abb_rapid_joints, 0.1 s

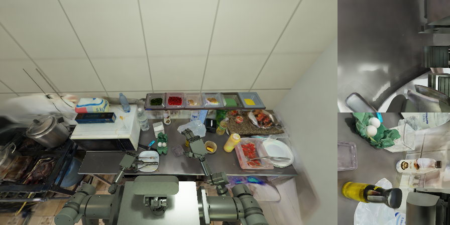R joints -116 92 -134 142 120 9 35, 405 -160 342, 44 45 -78, -90 18 -40, 121, tips -60 -29 152, -99 -165 147, -77 -188 143, -6 -90 63. L joints -53 -90 -98 105 -122 -29 -55, 363 282 55, -7 -22 -97, 99 14 -10, 19, tips -57 93 118, -59 121 117, -31 134 120, -11 105 32. Camera -55 -61 1267, 64 3 -77, 2 -100 -3
T_ROB_R: MoveAbsJ [-116.0,91.8,-134.3,141.6,120.0,8.7,35.2], vmax, fine, tool0;
T_ROB_R: g_MoveTo 120.5;
T_ROB_R: Set_thumb [-59.9,-29.3,151.6];
T_ROB_R: Set_index [-99.4,-164.9,146.9];
T_ROB_R: Set_middle [-77.1,-188.0,142.6];
T_ROB_R: Set_ring [-5.6,-89.8,63.4];
T_ROB_L: MoveAbsJ [-53.2,-90.1,-97.6,105.3,-122.3,-28.9,-54.6], vmax, fine, tool0;
T_ROB_L: g_MoveTo 19.3;
T_ROB_L: Set_thumb [-56.8,92.8,117.6];
T_ROB_L: Set_index [-58.6,120.5,117.2];
T_ROB_L: Set_middle [-31.4,134.2,120.0];
T_ROB_L: Set_ring [-11.1,104.8,32.1];

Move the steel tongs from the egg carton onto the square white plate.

T_ROB_R: MoveAbsJ [-115.8,91.8,-134.4,141.2,120.1,8.9,35.2], vmax, fine, tool0;
T_ROB_R: g_MoveTo 123.9;
T_ROB_R: Set_thumb [-59.6,-29.8,151.5];
T_ROB_R: Set_index [-99.3,-164.6,146.9];
T_ROB_R: Set_middle [-77.0,-187.9,142.6];
T_ROB_R: Set_ring [-5.5,-89.9,63.8];
T_ROB_L: MoveAbsJ [-53.6,-91.4,-98.3,102.8,-123.8,-31.0,-51.7], vmax, fine, tool0;
T_ROB_L: g_MoveTo 19.0;
T_ROB_L: Set_thumb [-56.9,92.3,118.3];
T_ROB_L: Set_index [-58.6,120.5,117.1];
T_ROB_L: Set_middle [-31.1,133.4,119.6];
T_ROB_L: Set_ring [-11.1,104.8,32.2];
